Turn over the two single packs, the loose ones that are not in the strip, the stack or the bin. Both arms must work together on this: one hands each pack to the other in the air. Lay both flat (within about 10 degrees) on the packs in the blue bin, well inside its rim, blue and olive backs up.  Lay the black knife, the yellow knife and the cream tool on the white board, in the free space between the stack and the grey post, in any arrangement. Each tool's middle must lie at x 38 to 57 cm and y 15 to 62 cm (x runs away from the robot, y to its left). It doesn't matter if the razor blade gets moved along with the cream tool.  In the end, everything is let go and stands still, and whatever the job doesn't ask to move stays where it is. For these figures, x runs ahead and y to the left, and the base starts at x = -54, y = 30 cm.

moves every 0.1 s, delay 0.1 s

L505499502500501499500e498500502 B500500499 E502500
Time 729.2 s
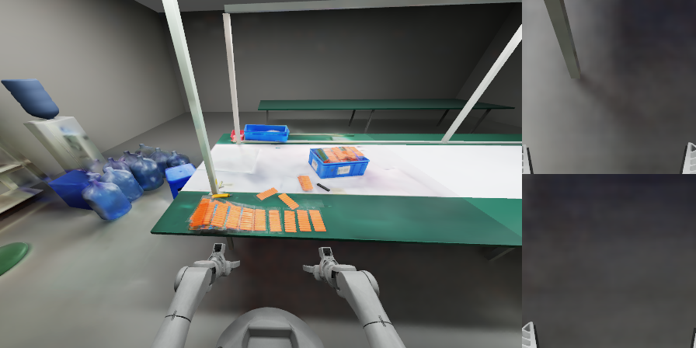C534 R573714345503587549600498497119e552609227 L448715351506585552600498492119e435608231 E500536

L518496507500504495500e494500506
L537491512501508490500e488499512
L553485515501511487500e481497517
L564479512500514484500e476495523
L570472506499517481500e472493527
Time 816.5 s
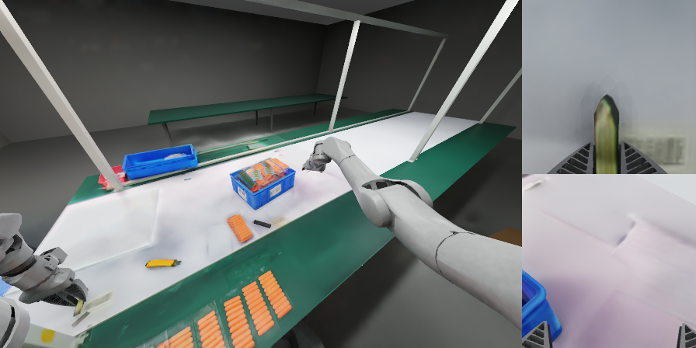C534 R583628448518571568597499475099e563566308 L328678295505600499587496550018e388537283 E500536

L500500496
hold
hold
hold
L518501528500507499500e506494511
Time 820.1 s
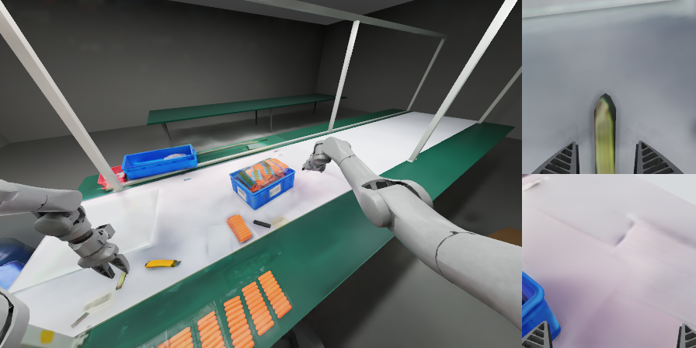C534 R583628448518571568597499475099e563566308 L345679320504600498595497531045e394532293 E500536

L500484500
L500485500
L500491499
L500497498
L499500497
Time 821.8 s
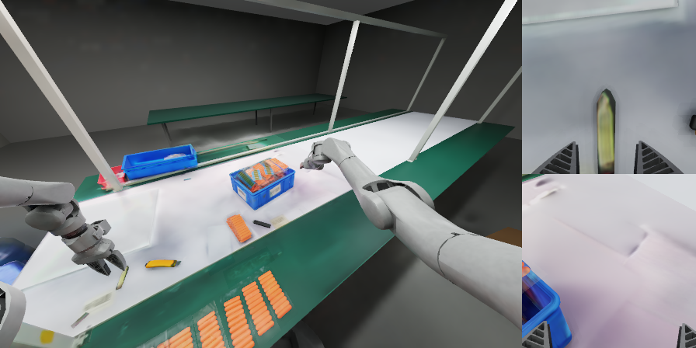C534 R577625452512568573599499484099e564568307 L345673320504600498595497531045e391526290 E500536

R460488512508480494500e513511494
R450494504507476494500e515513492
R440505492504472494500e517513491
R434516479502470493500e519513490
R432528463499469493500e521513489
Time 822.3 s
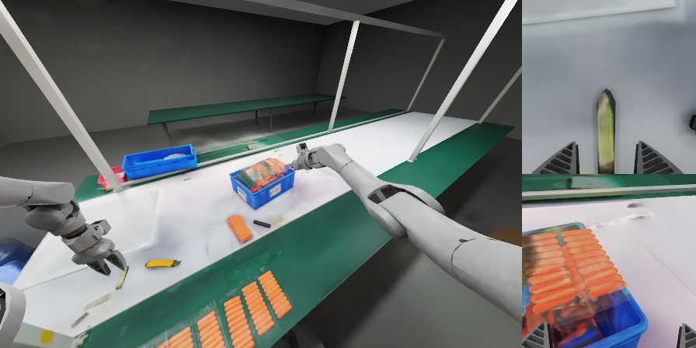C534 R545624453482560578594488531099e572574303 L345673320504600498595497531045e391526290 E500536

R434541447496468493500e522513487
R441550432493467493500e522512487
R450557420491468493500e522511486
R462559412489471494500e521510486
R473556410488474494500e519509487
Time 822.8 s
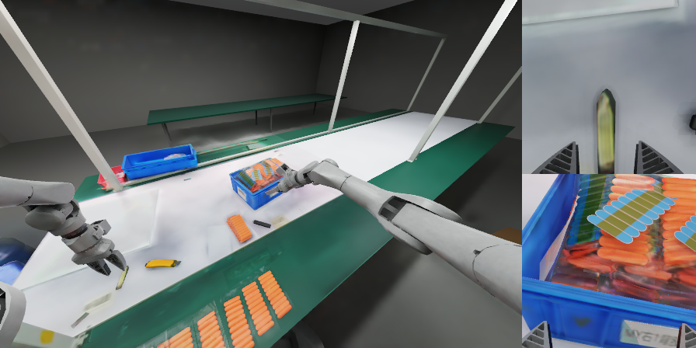C534 R514647423453571552564487576099e581579297 L345673320504600498595497531045e391526290 E500536

R484550415488477495500e516507488
R491541426489481496500e514505490
R497530443492487497500e511503493
R500517466495492498500e507502495
R501507486498497499500e503501498
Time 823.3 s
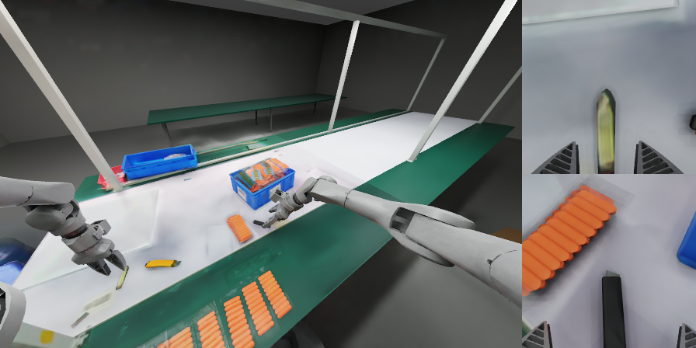C534 R505668388446582521535499594099e588582292 L345673320504600498595497531045e391526290 E500536

R501503497
R500502498
R500502498
R501503498
R501503498
R501502498
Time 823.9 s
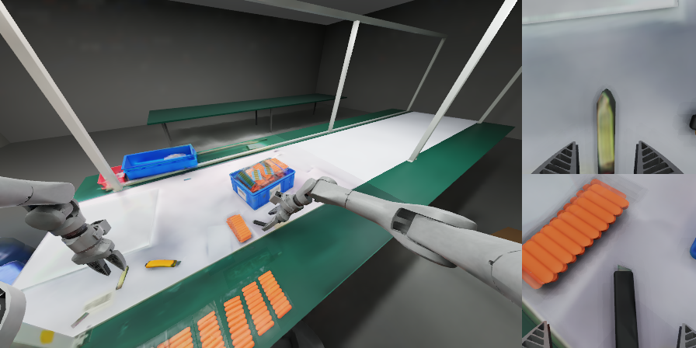C534 R505669386446582519534500594099e588582292 L345673320504600498595497531045e391526290 E500536

hold
hold
hold
R496504503500499500460
R493508507500499500460
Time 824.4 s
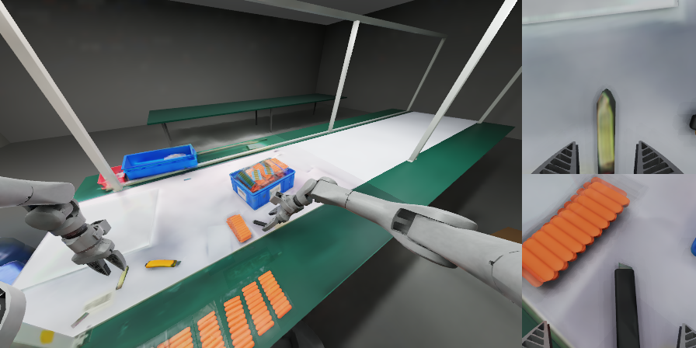C534 R505670385446582519534500594090e588582292 L345673320504600497595497531045e391526290 E500536

R489507511501498500468
R489504512501498500493
R488504512
R489504513501498501500
R490503510501497501500
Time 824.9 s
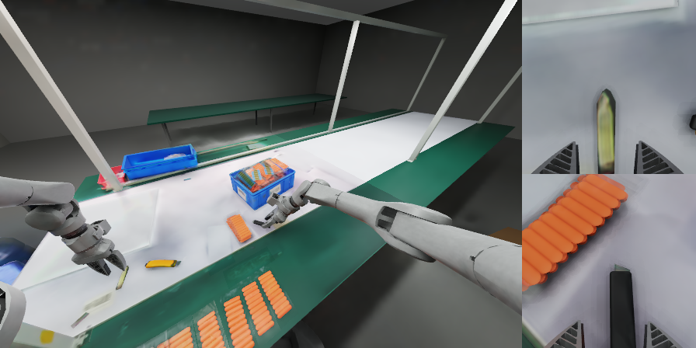C534 R502675389446582517533501595047e580582294 L345673320504600497595497531045e391526290 E500536

R492504508
R492507506
R494504504
R496501503
R498501503
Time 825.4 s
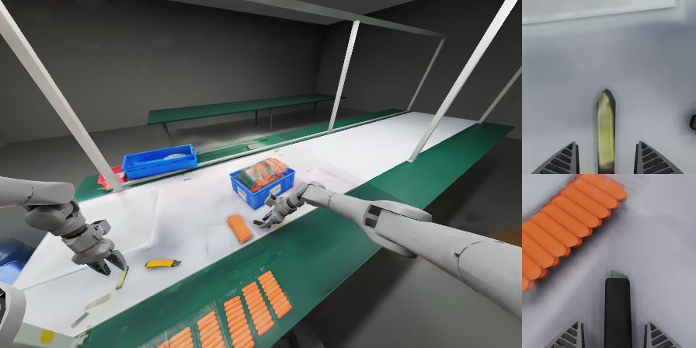C534 R499679391445582517531501595047e573582296 L345673320504600497595497531045e391526290 E500536

R499501503
R498500502
R499499502501499499469
R499498502501499499469
R499498502501500500487
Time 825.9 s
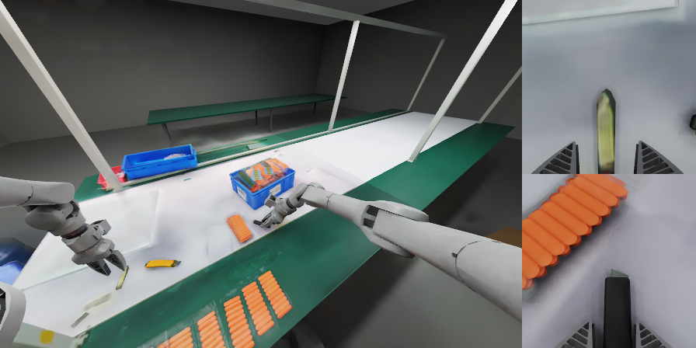C534 R499680391445582517531501595027e572582296 L345673320504600497595497531045e391526290 E500536

R500498503501500500495
R501499502501500500495
R501499502501500500495
R499493502500500500505
R498488501
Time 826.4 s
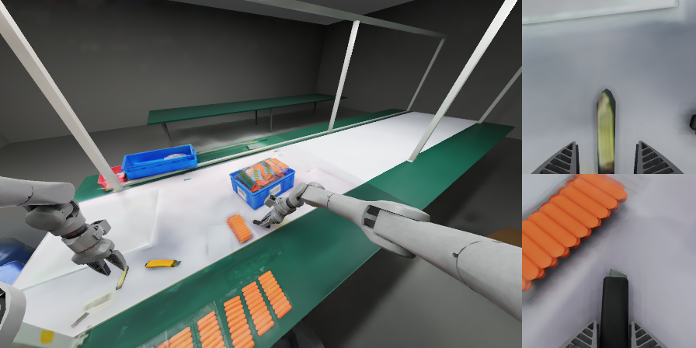C534 R499679391446582517530500595023e573582296 L345673320504600497595497531045e391526290 E500536

R498489502
R498488503
R497486503
R495482503
R495482503
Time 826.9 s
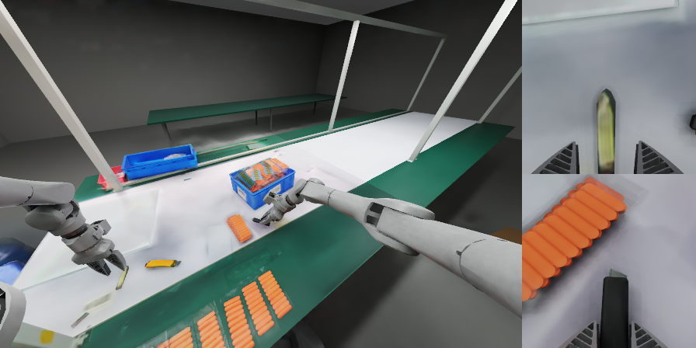C534 R498674391446583517530500595023e574581297 L345673320504600497595497531045e391526290 E500536

R496484503
R496485502
R495484502
R495482503
R495481503
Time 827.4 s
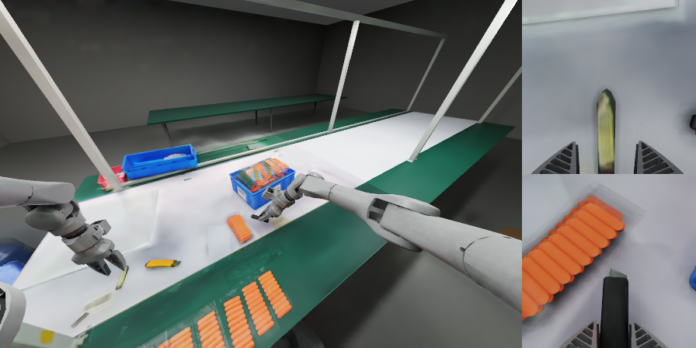C534 R496668392446583517530500595023e576579298 L345673320504600497595497531045e391526290 E500536

R496484502
R497491501
R499495501
R499497501
R498497501
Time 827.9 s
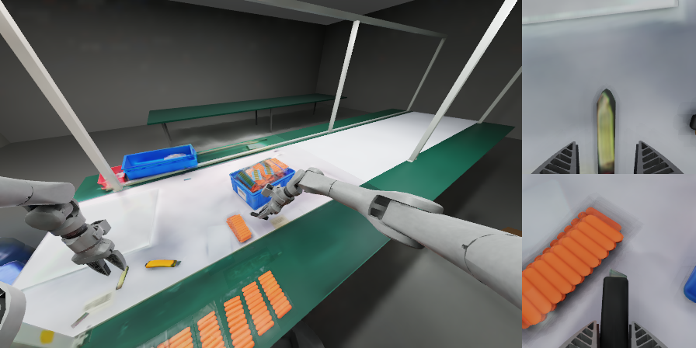C534 R495664393446583517530500595023e577578299 L345673320504600497595497531045e391526290 E500536

R498497500
R497497500
R499498501
hold
hold
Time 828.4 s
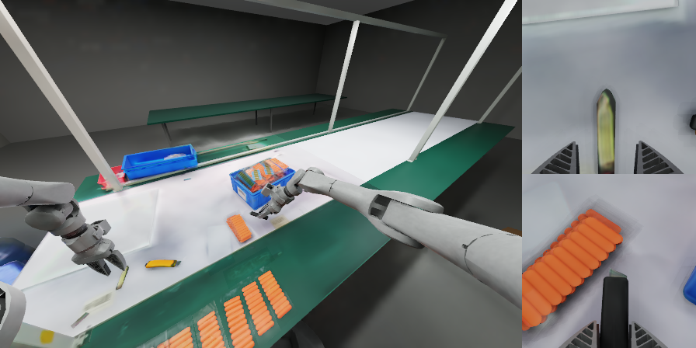C534 R495663393446582517531500595023e576578299 L345673320504600497595497531045e391526290 E500536

hold
R488500497e497501501
R458499488500499502500e485500503
R423500474500498503500e471499504
R398499459500496503500e458497505
R391498447500495502500e451494504
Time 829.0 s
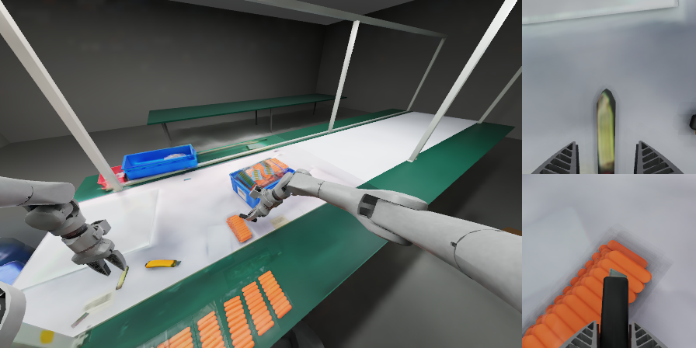C534 R475663387443580516530502595023e569577300 L345673320504600497595497531045e391526290 E500536

R400498441500495499500e450492502
R418499442501495497500e454491500
R440500450502496496500e463492498
R465501468502497497500e477494498
R486501487e490497499
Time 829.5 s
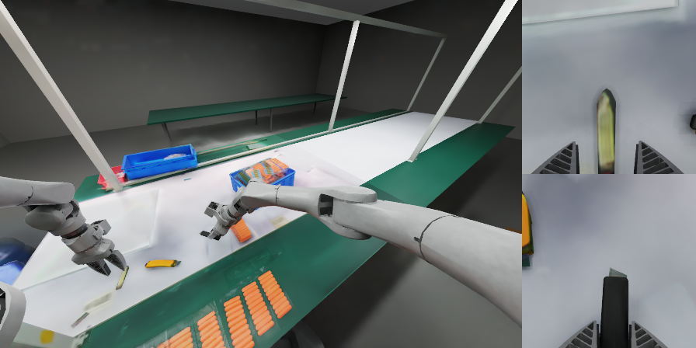C534 R434663361444582513524501597023e550574301 L345673320504600497595497531045e391526290 E500536

R498501498
R501502500
R501502500
R502502500
R501502500
R501502500
R501502500
hold
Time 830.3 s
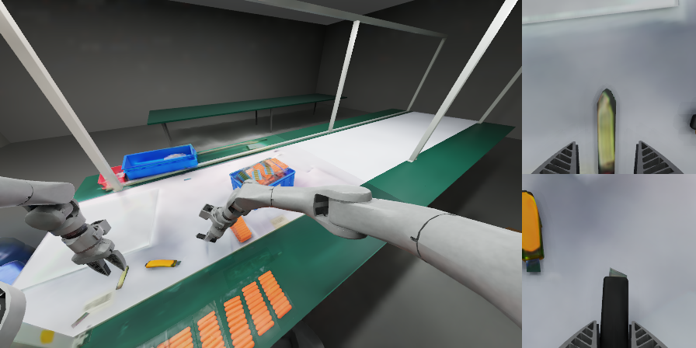C534 R432663359444582513523500597023e547574301 L345673320504600497595497531045e391526290 E500536

R500507500
R500513500
R499515499
R498516497
R498514497
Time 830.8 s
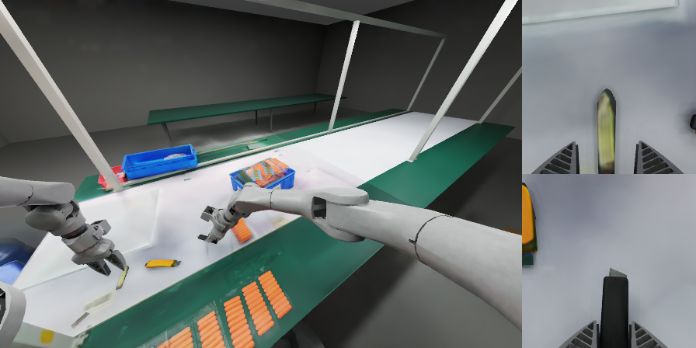C534 R433668360445582513523500597023e546575300 L345673320504600497595497531045e391526290 E500536

R498514496
R498515497
R498517497
R497517496
R497513496
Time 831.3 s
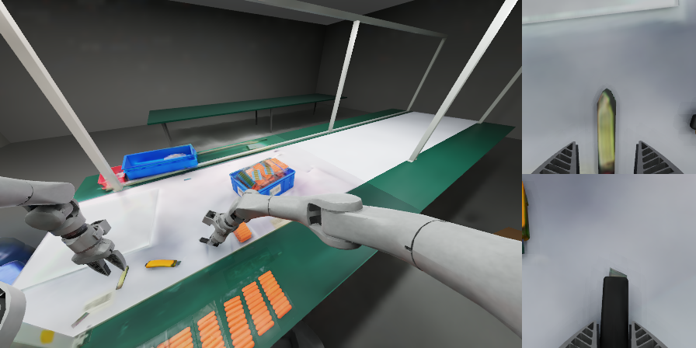C534 R433675360445582514523500597023e543577297 L345673320504600497595497531045e391526290 E500536

R497509496
R498507497
R498506496
R499505497
R499503497500500500532
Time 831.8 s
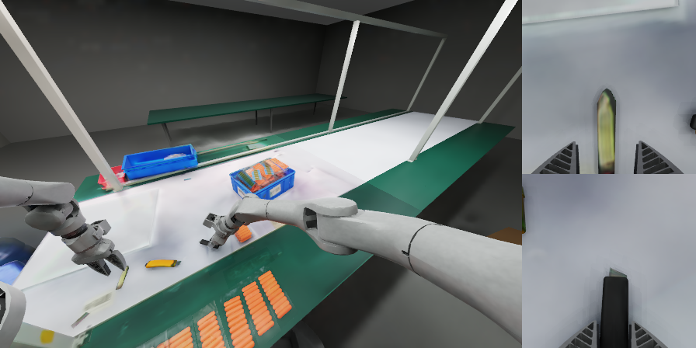C534 R432678360445582513523500597023e541578295 L345673320504600497595497531045e391526290 E500536

R499502497500500500532
R499503497500500500519
R500503497
R500503497
R500501499
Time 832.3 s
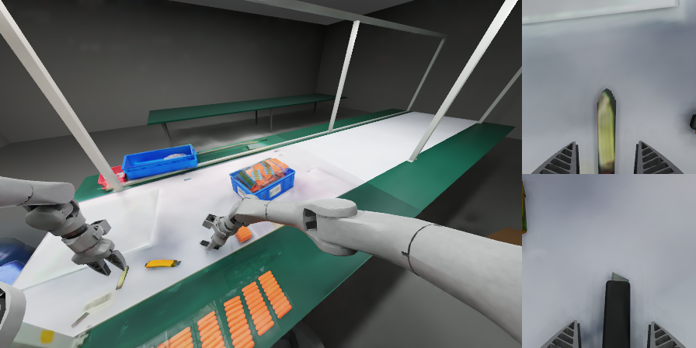C534 R432678360445582514523500597053e541578295 L345673320504600497595497531045e391526290 E500536

hold
R501495500
R500489500
R499484502
R499481503
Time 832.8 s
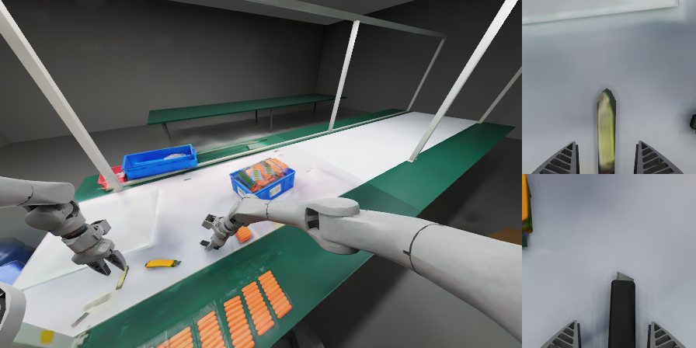C534 R432677358445582513523500597053e542578296 L345673320504600497595497531045e391526290 E500536

R500481503
R500487503
R500487503
R499484502
R499481503
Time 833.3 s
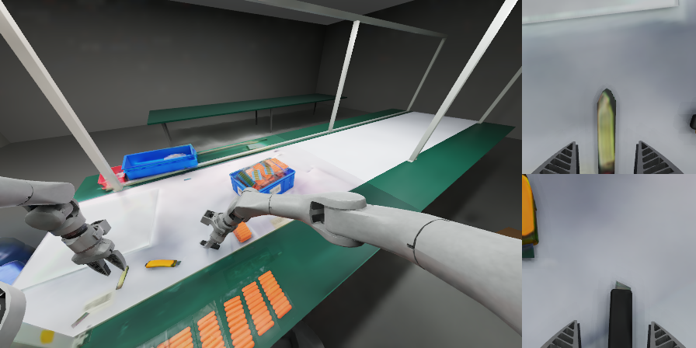C534 R432670359445582513523500597053e545576298 L345673320504600497595497531045e391526290 E500536

R499482503
R499482503
R499487502
R499492502
R499496502
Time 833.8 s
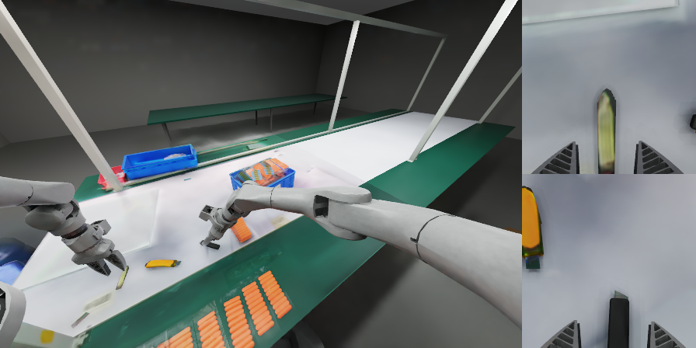C534 R432664359445582514523499597053e547574301 L345673320504600497595497531045e391526290 E500536

R499496502
R499496502
R499496502
R499498501
hold
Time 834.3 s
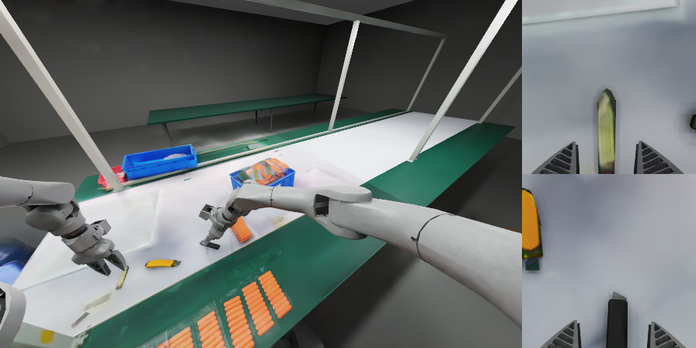C534 R432663359445582514523499597053e547574301 L345673320504600497595497531045e391526290 E500536

hold
hold
hold
hold
hold
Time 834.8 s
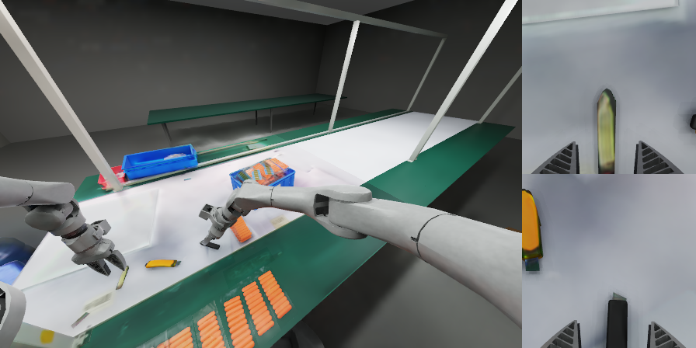C534 R432663359445582514523500597053e547574301 L345673320504600497595497531045e391526290 E500536

hold
hold
hold
hold
hold
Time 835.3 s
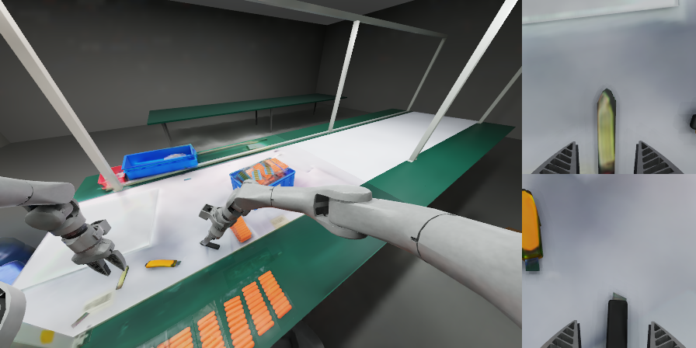C534 R432663359445582514523500597053e547574301 L345673320504600497595497531045e391526290 E500536

hold
hold
hold
hold
hold
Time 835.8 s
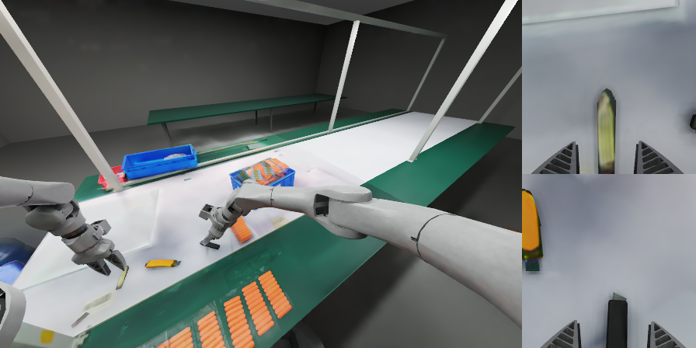C534 R432663359445582514523500597053e547574301 L345673320504600497595497531045e391526290 E500536

done
